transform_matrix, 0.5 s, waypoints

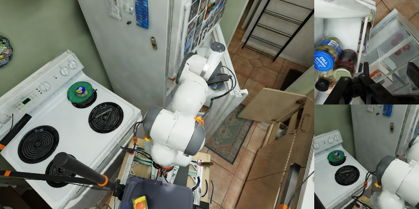R 494 -128 275, 22 -1 -98, -40 91 -10, 63. Camera -249 -5 1138, 50 12 -86, 24 -97 0
matrix: -0.891 -0.400 0.215 0.494 -0.412 0.911 -0.008 -0.128 -0.193 -0.096 -0.977 0.275; gripper: 0.063

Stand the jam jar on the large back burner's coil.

matrix: -0.789 -0.544 0.286 0.622 -0.521 0.839 0.159 -0.184 -0.326 -0.023 -0.945 0.263; gripper: 0.064
